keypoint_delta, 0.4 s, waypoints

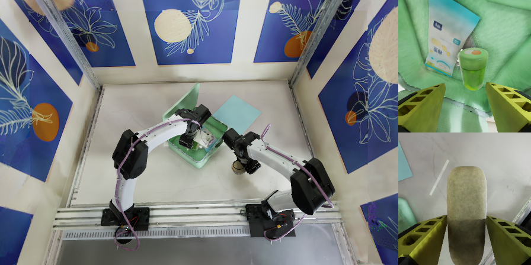R 200 892 367, 28 94 18, 51 1 -86, 62. L -60 889 493, -4 96 28, -41 23 -88, 66. Camera 971, -2 86 50, 100 2 0

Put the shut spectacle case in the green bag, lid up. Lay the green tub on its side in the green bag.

R499500500523500464480499535 L500434498504502500507496507
